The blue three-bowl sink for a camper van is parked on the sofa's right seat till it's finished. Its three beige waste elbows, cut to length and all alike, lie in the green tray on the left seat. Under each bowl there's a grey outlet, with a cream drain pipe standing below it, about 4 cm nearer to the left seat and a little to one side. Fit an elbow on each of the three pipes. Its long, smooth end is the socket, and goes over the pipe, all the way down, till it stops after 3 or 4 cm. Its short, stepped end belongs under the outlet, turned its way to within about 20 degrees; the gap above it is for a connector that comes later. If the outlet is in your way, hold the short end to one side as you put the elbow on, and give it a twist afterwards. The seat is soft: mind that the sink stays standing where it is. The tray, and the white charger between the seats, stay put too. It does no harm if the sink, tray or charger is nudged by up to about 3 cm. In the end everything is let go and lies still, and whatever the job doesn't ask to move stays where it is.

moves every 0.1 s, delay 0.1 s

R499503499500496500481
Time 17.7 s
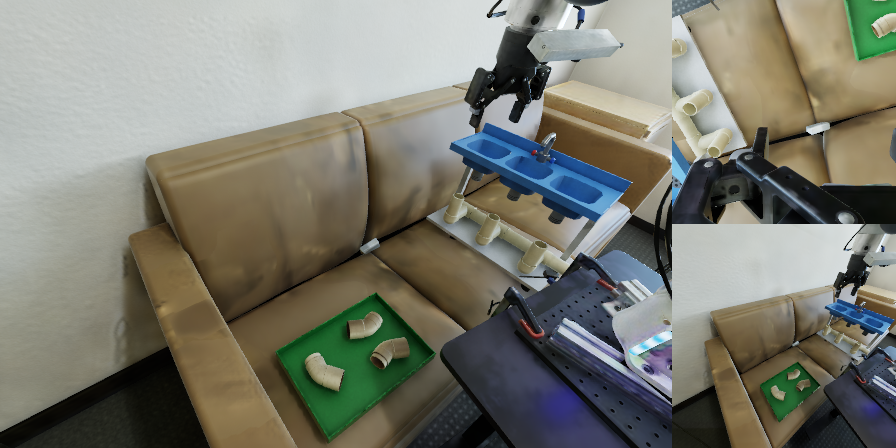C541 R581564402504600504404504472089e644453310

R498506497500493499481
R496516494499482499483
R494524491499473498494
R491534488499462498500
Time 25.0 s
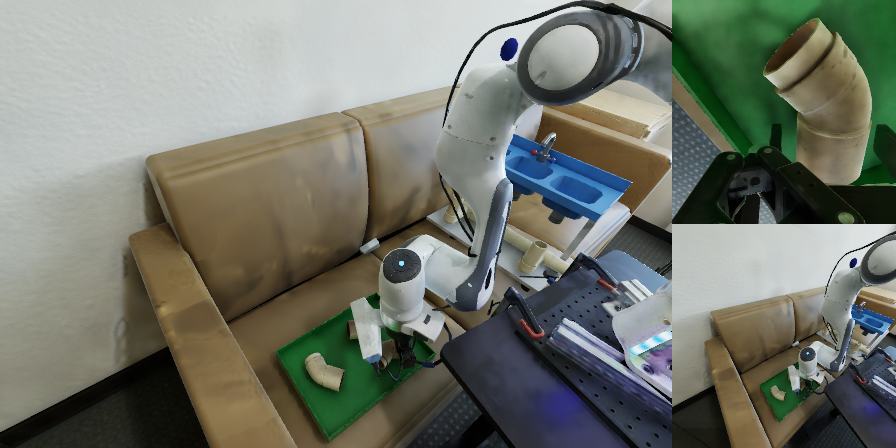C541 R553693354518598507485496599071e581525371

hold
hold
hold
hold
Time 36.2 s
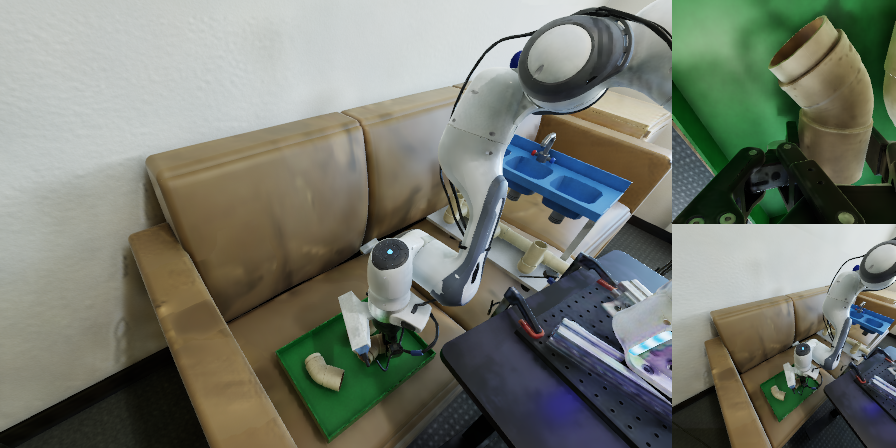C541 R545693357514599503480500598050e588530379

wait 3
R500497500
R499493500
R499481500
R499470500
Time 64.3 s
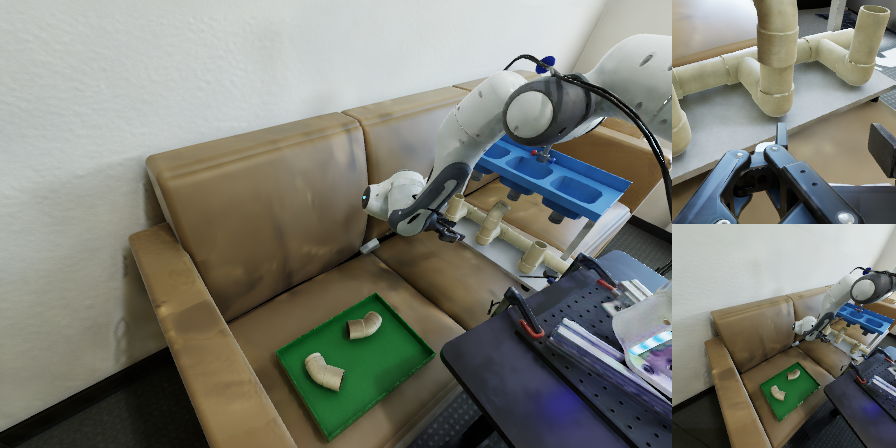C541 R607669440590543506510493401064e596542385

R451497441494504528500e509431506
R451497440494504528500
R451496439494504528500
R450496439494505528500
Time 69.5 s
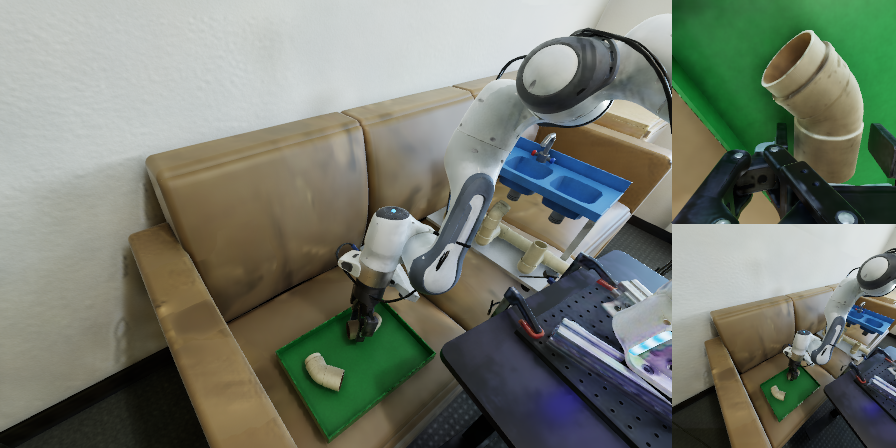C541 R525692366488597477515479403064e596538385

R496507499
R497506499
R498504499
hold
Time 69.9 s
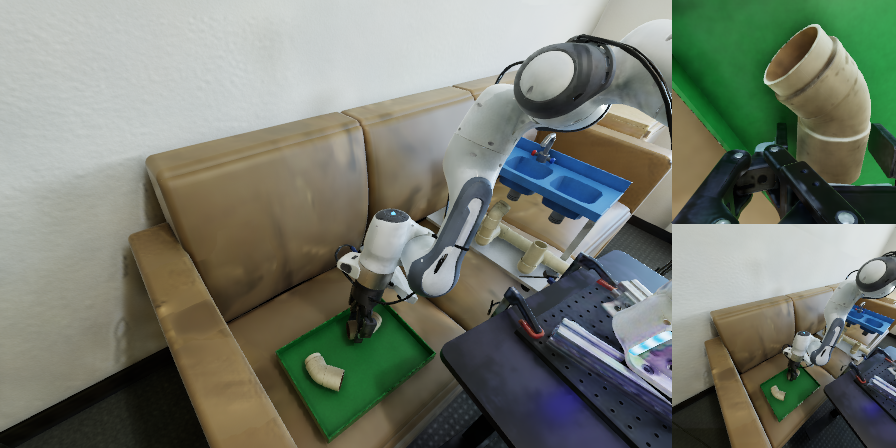C541 R525694365486596477516479404064e596539385

hold
R500498501
R500497500
R501497500
R501498499
R501498499
R501498499
R501498499
R501498499
R501498500499500499460
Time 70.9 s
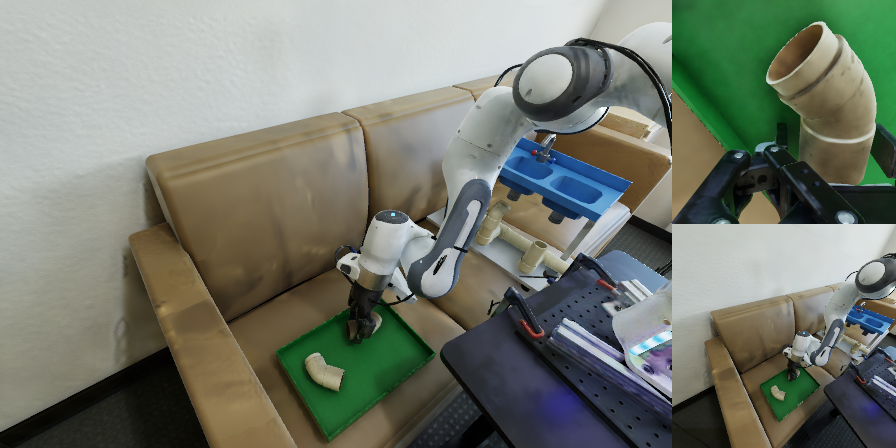C541 R524694366486596477516479404064e596540385

R501498500499500499460
R502498500499500499460
R503499501500500499460
R503499501500500499460
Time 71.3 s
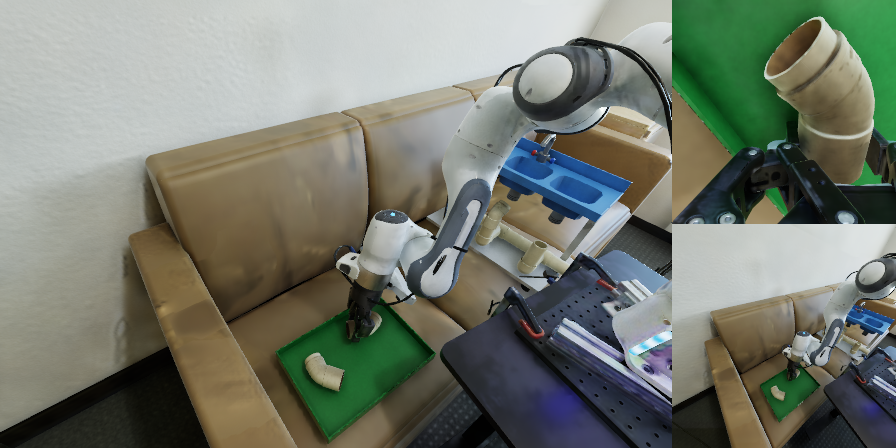C541 R524694365486596477516479404050e596540385

R503499500500500499460
R503499500500500499460
R503499500
R502499500
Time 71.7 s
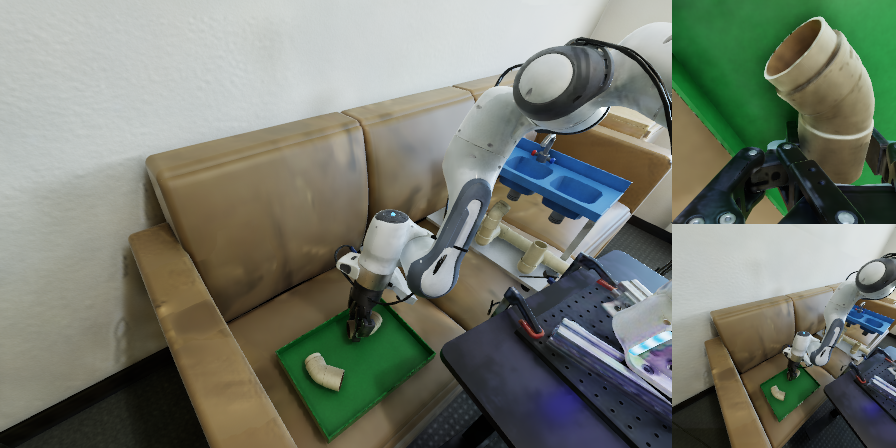C541 R524694365486596476516479404050e596540385

hold
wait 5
R500496501
R500492501
R502481503
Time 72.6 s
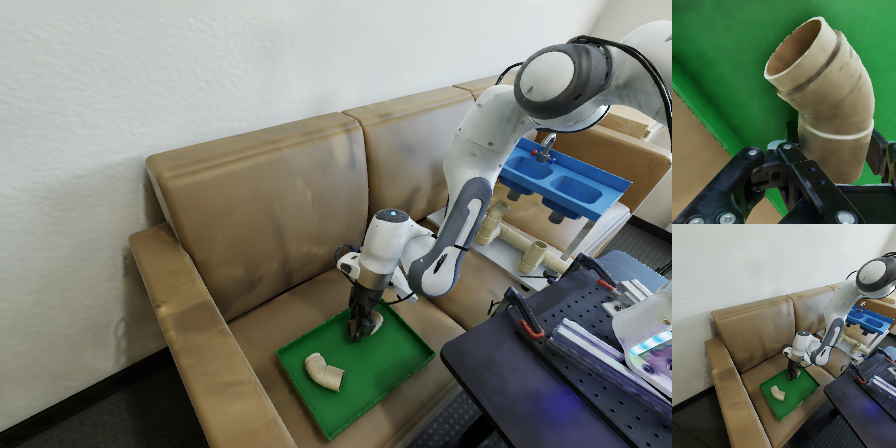C541 R525694365486596477516479404050e596539386

R503470504
R512461507500500497490
R521456509500500494490
R536459513501500489490
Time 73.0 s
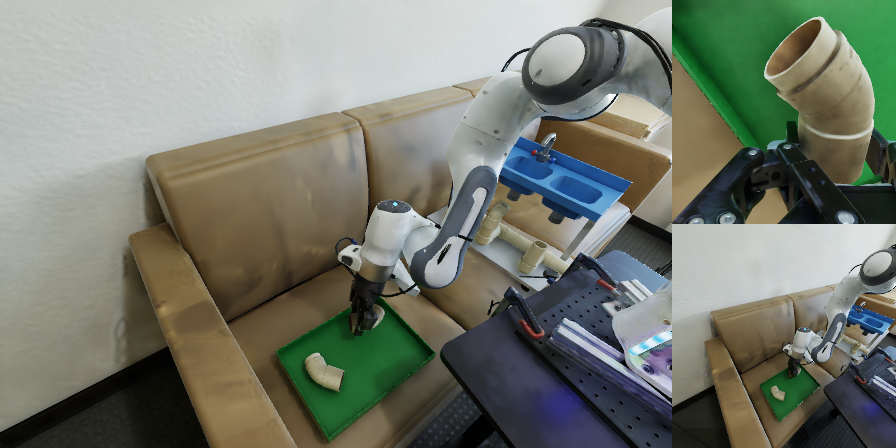C541 R526685367488597477517479404050e598531387

R547463515502500486490
R560470518502500481490
R567475518503500478490
R571478519503500477490
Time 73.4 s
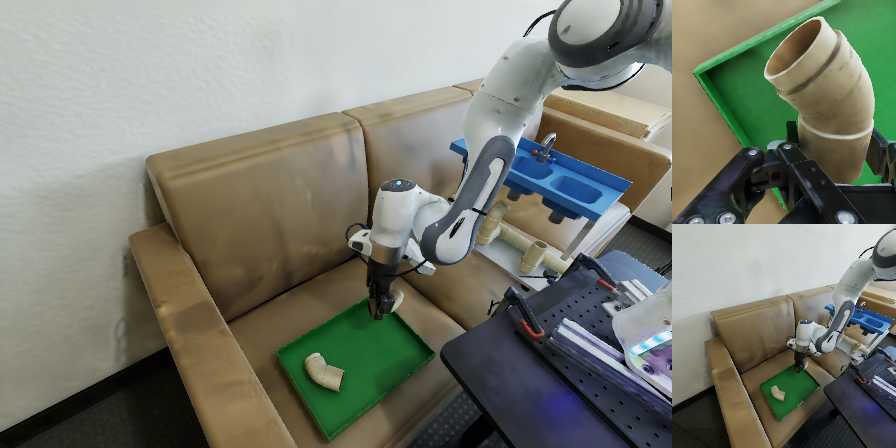C541 R542677374506598480515479403050e603519388

R571480520504499476490
R572481522504499476490
R571482523504499476490
R569482523505499477490e491477486
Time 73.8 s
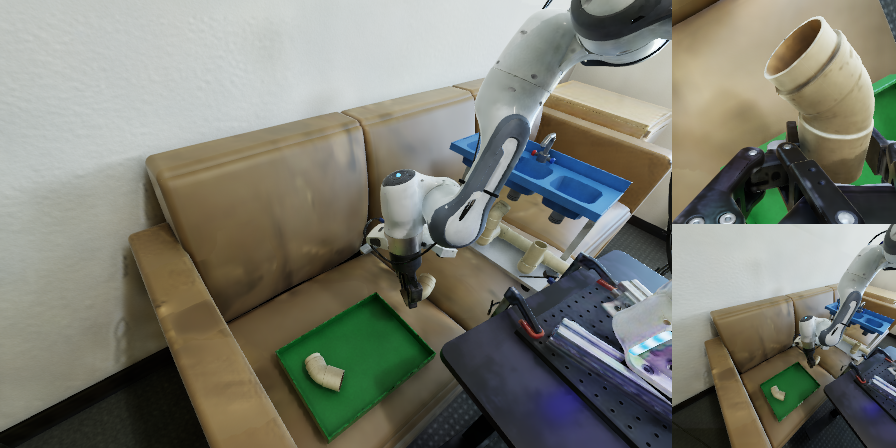C541 R566672380532593484512480403050e605510387

R567483523505498477490e488481485
R566483523506498477490
R563483522506497476490
R562484522506497477490
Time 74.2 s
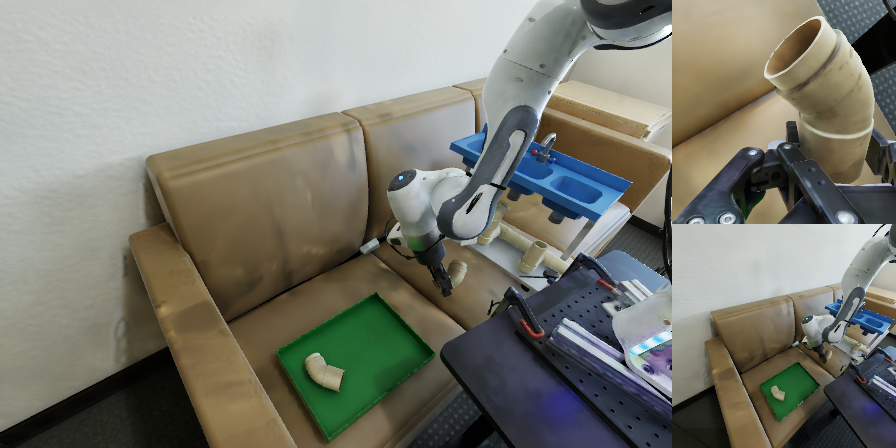C541 R586668387552585489509482402050e604506385

R561485522506497477490
R561486523507497477490
R561487525508497477490
R561488526508496477490
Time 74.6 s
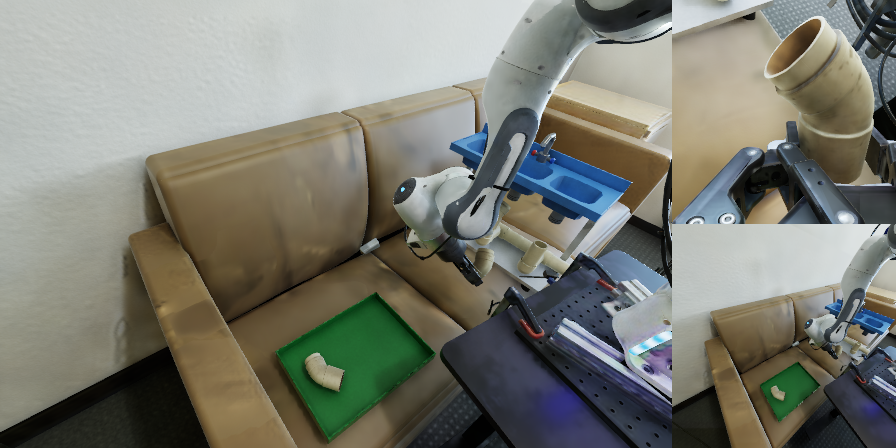C541 R611662393574566494507484401050e601505383

R560490527509495477490
R560494527509495477490
R560497527509494477490
R556500526509494478490
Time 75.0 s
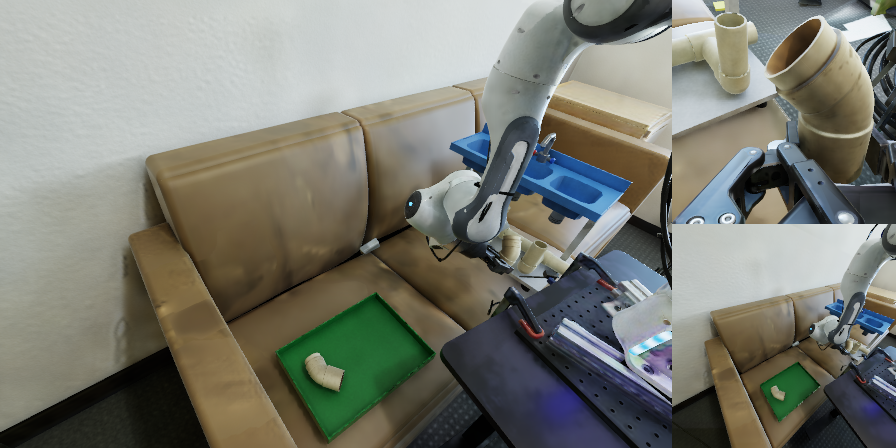C541 R632655400589546501507489401050e598508382

R551502526509494480490
R541505524508495483490
R532506522507495486490
R520508518506496490490
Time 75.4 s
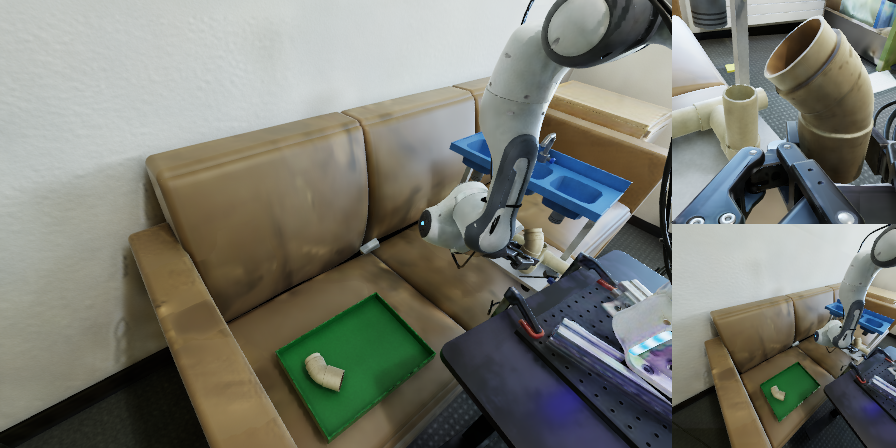C541 R648652405596528506508492401050e596514383

R511509515505496493490
R503510512504496496490
R498510510503496498490
R495510509503497499490
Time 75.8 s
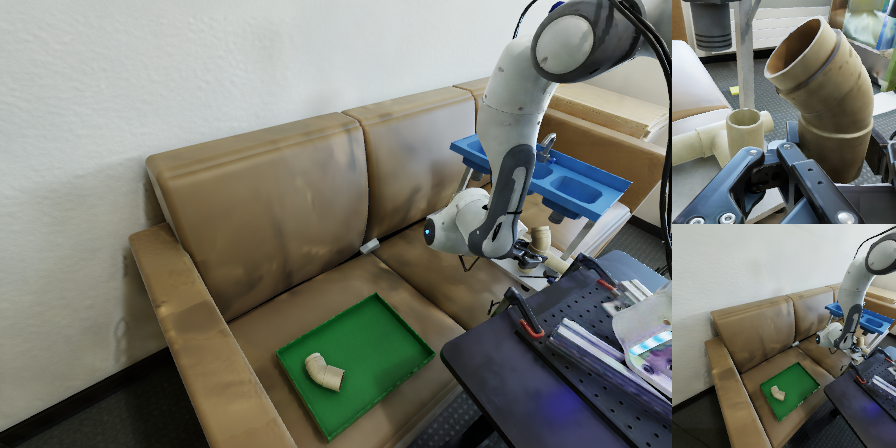C541 R653652407597522508509494401050e595518383

R495510508503497499490
R495510508503498500490
R495511508502498500490
R496510506e492511496
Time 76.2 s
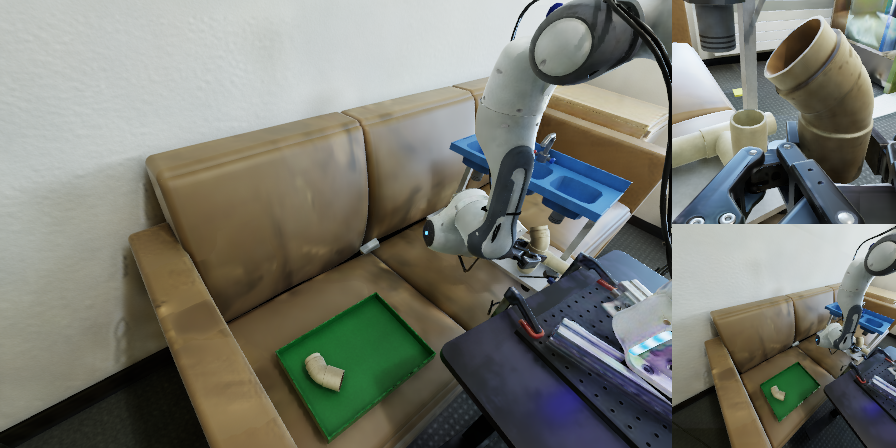C541 R652652407597522509510495401050e594519383

R498508504e493509497
R499505502
R499504499
R500502498
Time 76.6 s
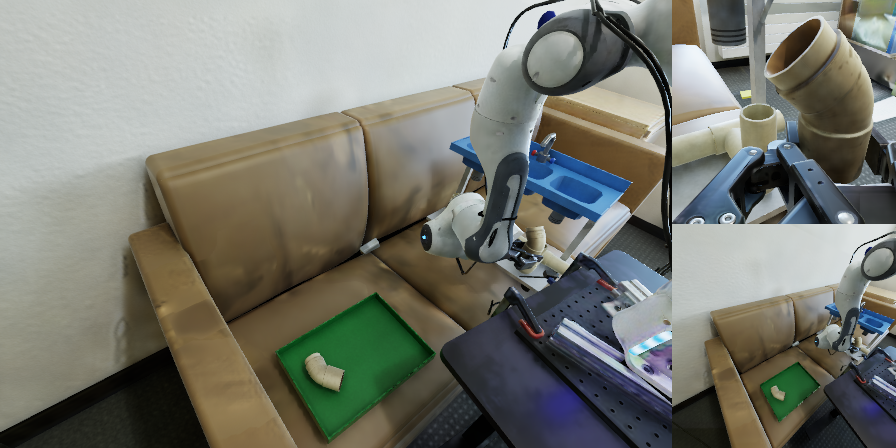C541 R651654409597520512513496401050e592521382

hold
hold
R500500498
R500499497
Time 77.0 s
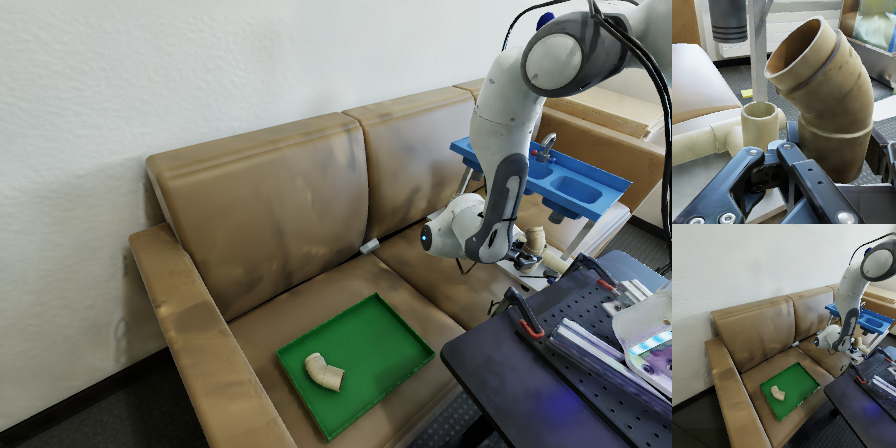C541 R651655410597521512513496401050e592522382

R499498497
R500498497
R500498498
R500498498
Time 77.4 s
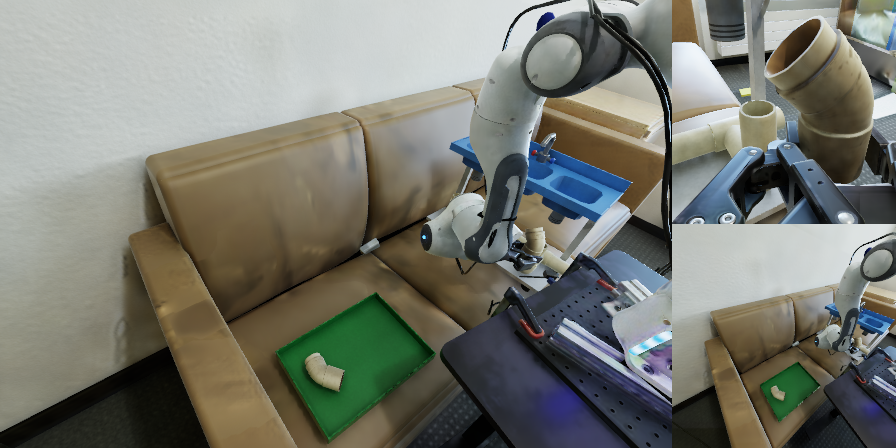C541 R651655409597521511512496401050e592522382

R500498499
R500498499
R502497502499498499490
R505498505498496498490
R512498515497490496490
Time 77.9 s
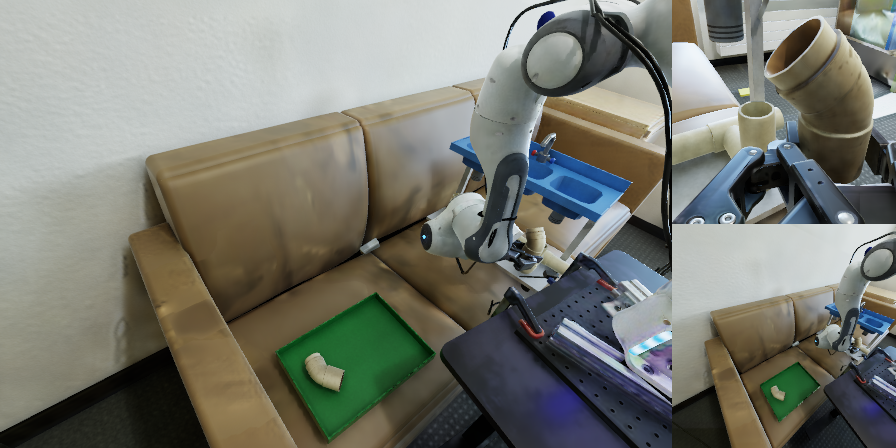C541 R652655409597521510512496401050e592522382

R518497524495484494490
R523498532494478492490
R525500535493475491490
R525502536493474490490
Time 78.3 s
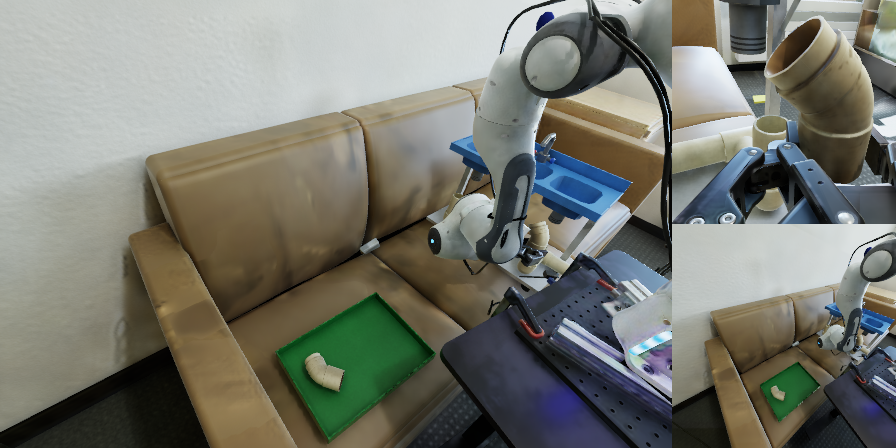C541 R658652415596517523525490404050e591522381

R525504537492474490490
R522506535493475490490
R519507533494477491490
R514510527495481493490
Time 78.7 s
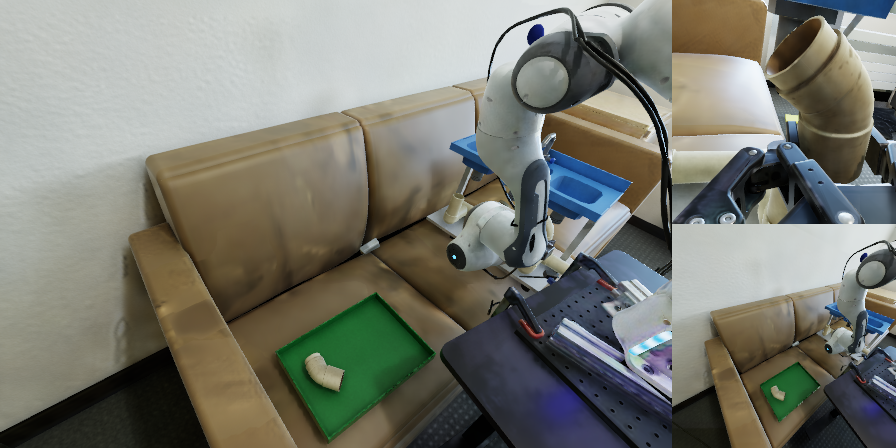C541 R666652424590511542544480412050e590526380

R509512522497485495490
R504514516499489497490
R501516513500492499490
R499516512501493500490
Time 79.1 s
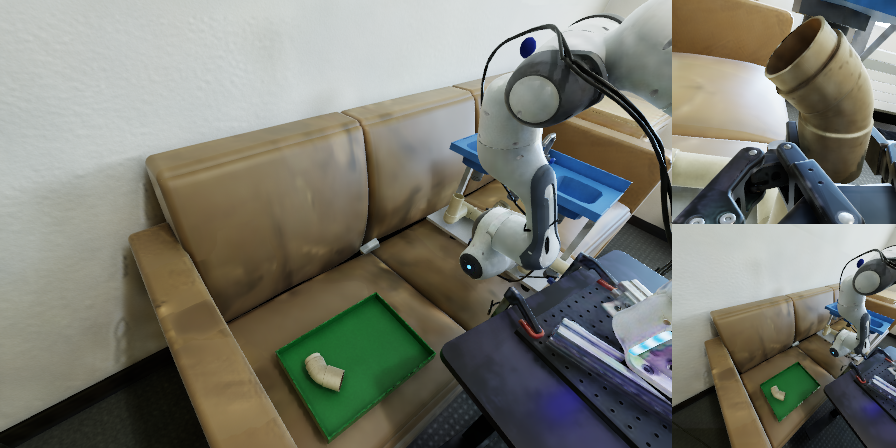C541 R669653427587509549549475417050e589530380

R498515512501494500490
R498513511501495500490
R498511511501495500490
R498510510501495500490
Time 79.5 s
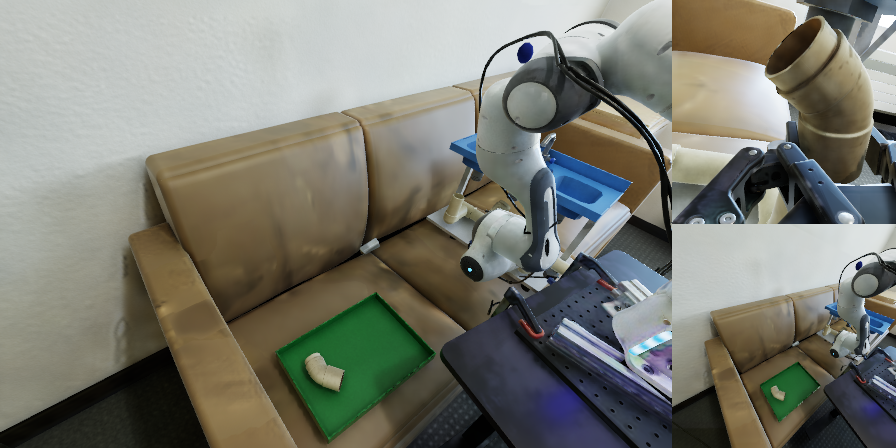C541 R670654427586509550550475417050e589531380

R498509510501495500490
R498509509501495500490
R498509508501496500490
R499507505501497500490
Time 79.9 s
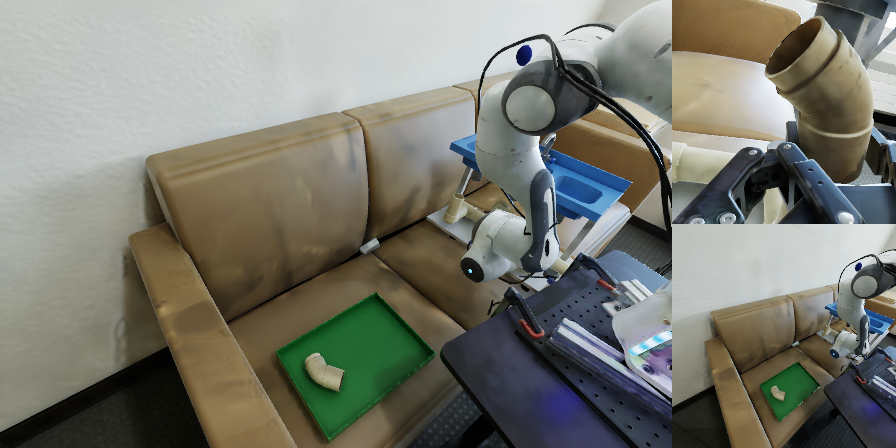C541 R669656429585509551552475418050e589533380

R499504503
hold
hold
R499498500
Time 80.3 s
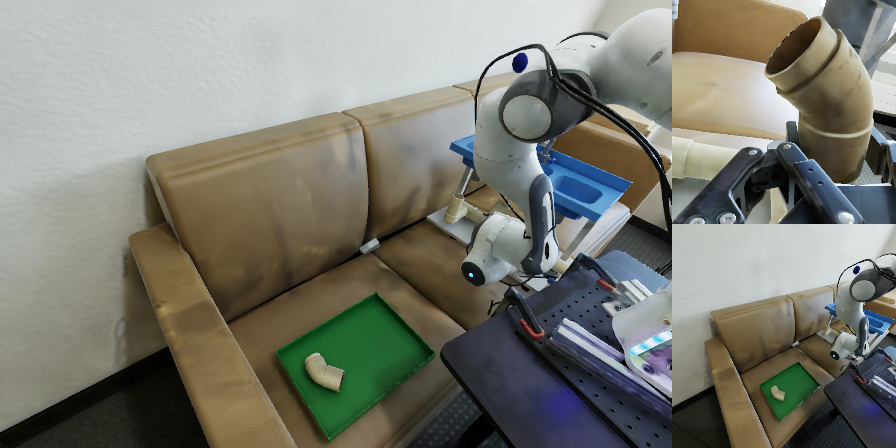C541 R669657430584508554554475419050e589535380

R500497499
R500498499
R500498499
R500498499
R500498499
R500498499
R500498499
R500499498
R500500498
R500502497
R500505496
R501505496
R501506495
R504506494
R507506493
R509506492
R510507493
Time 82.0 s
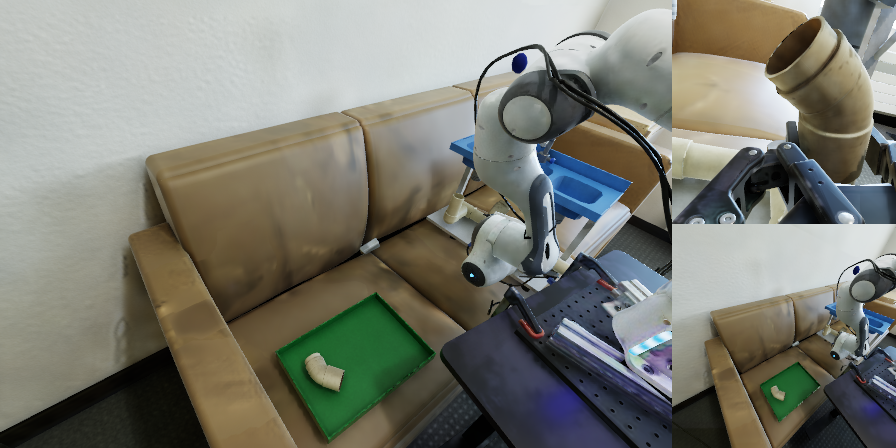C541 R670657429584508553554476419050e588535380

R508508495501500503490
R506509497503500506490
R506511497504501510490
R505511497506501514490
